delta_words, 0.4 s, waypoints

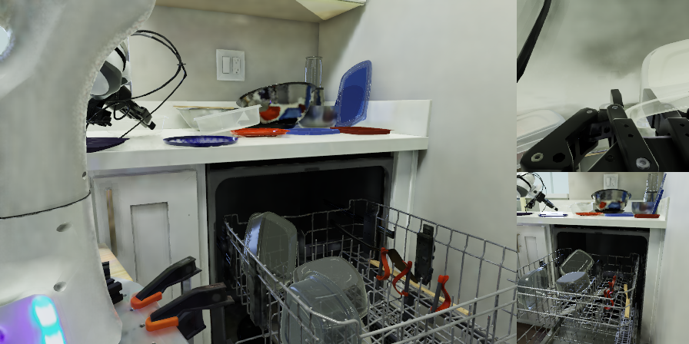R -341 57 1013, 38 61 70, -80 -17 58, 26. Camera 93, 0 20 98, 100 0 0

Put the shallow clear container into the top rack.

R down 1 away 1 tipaway 1 close 25
